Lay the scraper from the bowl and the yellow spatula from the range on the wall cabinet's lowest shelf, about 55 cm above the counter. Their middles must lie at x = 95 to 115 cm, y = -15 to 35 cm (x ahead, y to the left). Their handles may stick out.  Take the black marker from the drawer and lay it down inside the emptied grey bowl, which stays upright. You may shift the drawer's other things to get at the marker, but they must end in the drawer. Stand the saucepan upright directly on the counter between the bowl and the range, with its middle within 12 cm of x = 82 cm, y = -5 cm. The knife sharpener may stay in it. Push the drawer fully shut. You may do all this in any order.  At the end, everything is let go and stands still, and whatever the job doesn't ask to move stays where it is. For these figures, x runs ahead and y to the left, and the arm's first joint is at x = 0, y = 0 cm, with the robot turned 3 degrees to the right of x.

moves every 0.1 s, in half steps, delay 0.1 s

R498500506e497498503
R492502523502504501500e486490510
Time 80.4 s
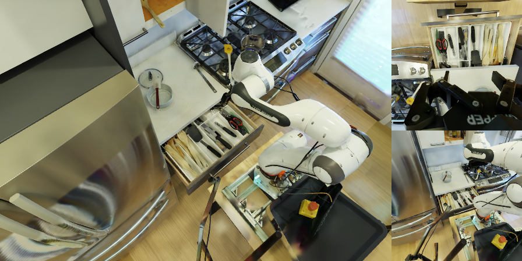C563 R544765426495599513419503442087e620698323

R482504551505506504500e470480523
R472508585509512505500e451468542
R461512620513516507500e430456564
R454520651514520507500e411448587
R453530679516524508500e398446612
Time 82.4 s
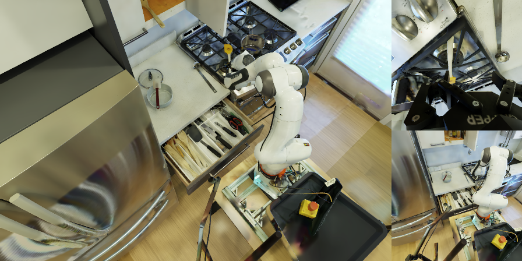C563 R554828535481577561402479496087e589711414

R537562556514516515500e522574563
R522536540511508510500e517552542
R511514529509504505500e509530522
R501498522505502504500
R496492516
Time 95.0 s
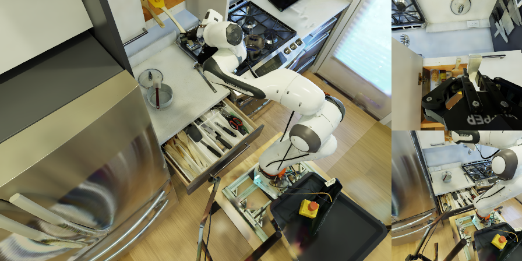C563 R483699471448556564420493440019e599687350

R436514579497500490490
R447510566499500491490
R443510569499500491490
R441510570500500489490
R437510575498500489490
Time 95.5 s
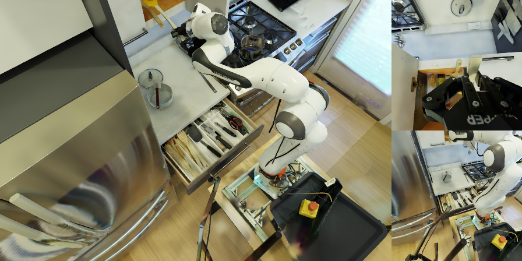C563 R473703482450561562420495441019e589687362

R448506562499500491490
R443508565501500492490
R438510567501500492490
R433514569500500489490
R423516572500500489490
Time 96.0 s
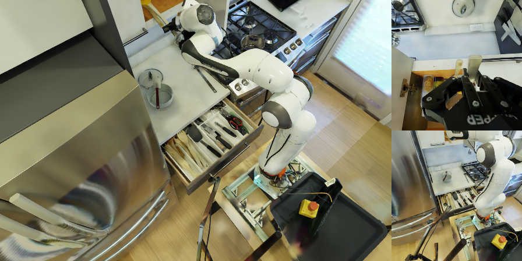C563 R464707492454565560420497441019e579691375

R418518575500500489490
R420516569501500492490
R416518568501500492490
R416516563501500492490
R418514558501500492490
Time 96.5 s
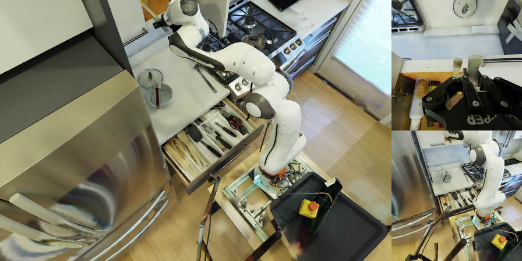C563 R452712504458570558419500441019e566700389

R436506543502500494490
R445510535504500495490
R456512529505500493490
R460514522505498493490
R464514519506498494490
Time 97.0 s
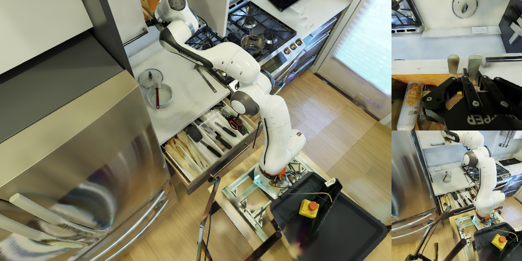C563 R445717510460573556419500442019e556712399

R470508513508498494490
R476508508509496493490
R480508503507496492490
R483508500507496492490
R483510500507496492490
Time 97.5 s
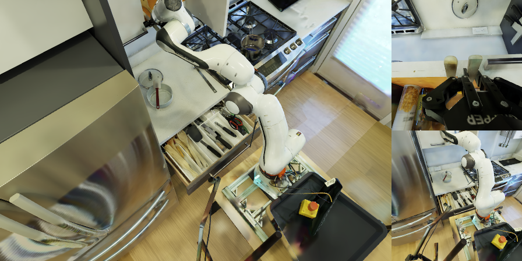C563 R442720512461573556419501442019e551718402

R485512501507496492490
R485510499507496492490
R488504498509496493490
R488500498509496493490
R491496497509496493490
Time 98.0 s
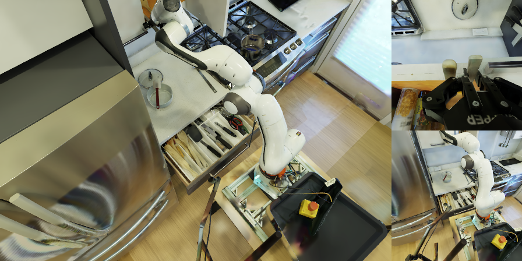C563 R441722513461574555419501442019e550720403

R491496497509496493490
R491494497509496493490
R491494497509496493490
R491496497506496494490
R491496497505496498490
R494496498
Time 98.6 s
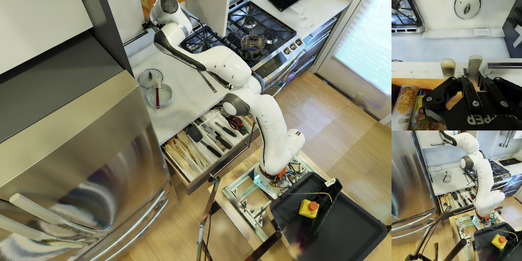C563 R440722512463573557419505441019e549720403

hold
hold
R499498502499500502514
R499498502499500502507
R499498502499500502507
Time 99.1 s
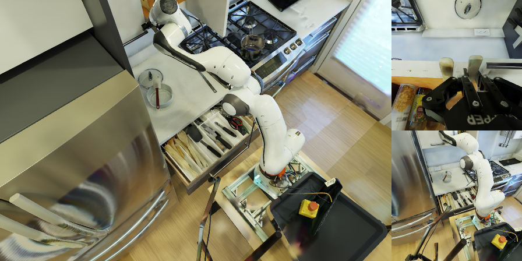C563 R440721512463573557420506441027e549721402

hold
R503484497
R507464492
R518458481501500503500
R523468470e546430466
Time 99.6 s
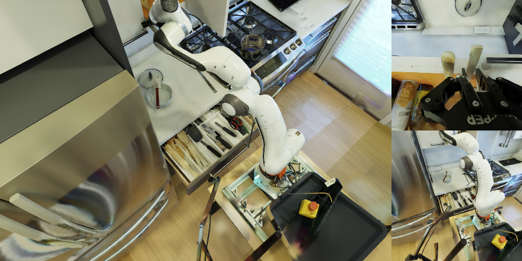C563 R441716512462571559420506441026e550719402

R540472453501498504500e582386438
R548478449501498504500
R569484431500498506506
R583494415499498508506
R592504403500498511500
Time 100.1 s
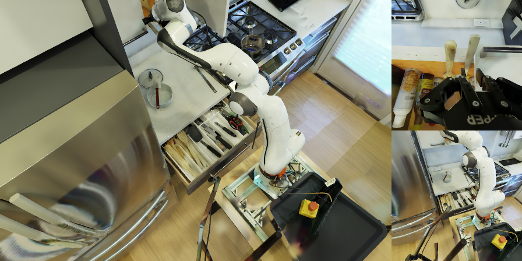C563 R444707508456565562422505438032e558708395

R600522393499498508500
R600548391496500505500
R592564397494500504500
R581554410496500505500
R573536422496500505506
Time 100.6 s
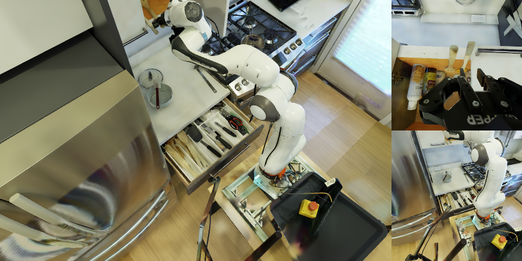C563 R455704496450559563423503436032e573694380

R564524434498500506506
R554518443
R545516450499500504500
R538516458
R535514462499500504500
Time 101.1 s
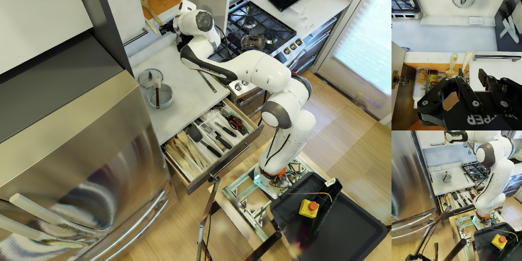C563 R462705489448557563423502436038e581689372

R534514465
R533512467501500504500
R530512470
R526514475
R523514478
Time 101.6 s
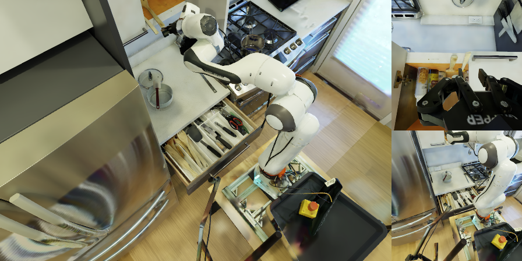C563 R464704486447556564423501436038e584688368

R519514481
R517514483
R516514485
R515512486
R510508489
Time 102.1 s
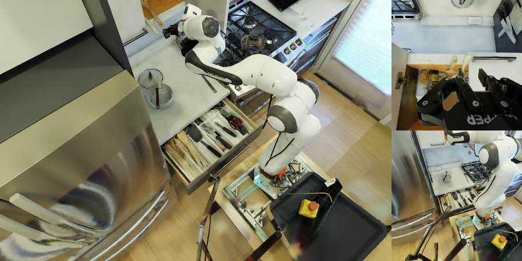C563 R466706485447556564423500436038e585688367

R505504491
R501502496
hold
R495500502
R495498502
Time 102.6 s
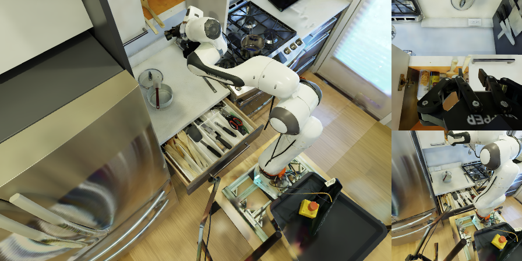C563 R467706484447556564423500436038e586688365

R495498502
R497498503
R497498503
R496498505
R497498503
R497498503
R494502504e495502507
R490512505496502499500e492502510
R485530507494504500500e488504517
R476550508490508499500e480506525
R467572509485512499500e474508531
R461590509484516498500e466512537
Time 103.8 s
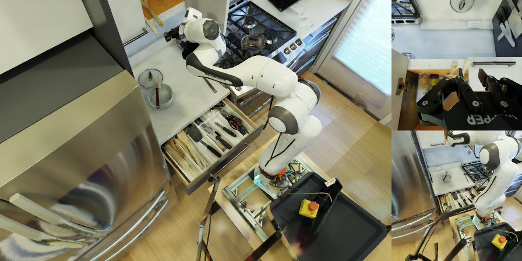C563 R465712484448558562422499437038e584688367

R456606510482520498500e459514543
R454620511480524497500e454518545
R450630508480528495500e447522547
R449640505480530495500e440526549
R452648504483532494500e434530547
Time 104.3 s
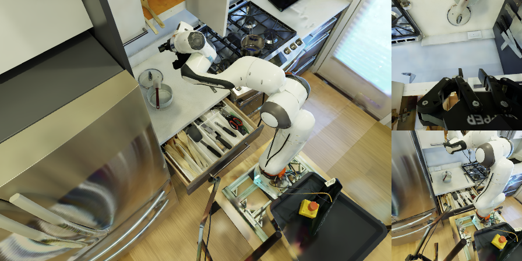C563 R457735484456566561416493447038e577691374

R453654502486534493500e429534543
R455656501490536492500e424538541
R458658498494536494500e421542536
R461656497498536495500e419546530
R464654494502536494500e418550526
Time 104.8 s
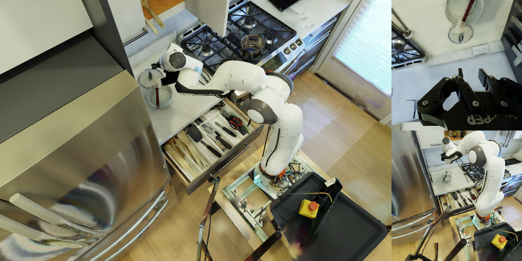C563 R449767482469573561408492462038e565697381

R469648493506534496500e419552520
R469640491510532497500e419554513
R473630492513530498500e421554508
R477620494517528500500e425556503
R479610493518526502500e429554498
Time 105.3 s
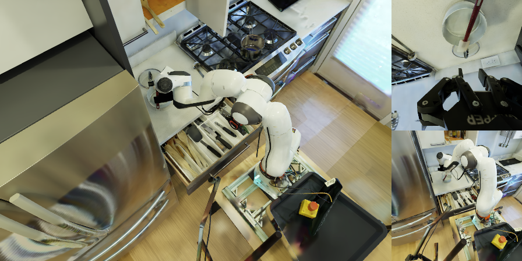C563 R444797477481573566403495477038e552706385

R481598493520522503500e432552493
R482584496522520504500e439550491
R484570498521516506500e445546489
R485556499521514506500e452542487
R487542502520512505500e460536488
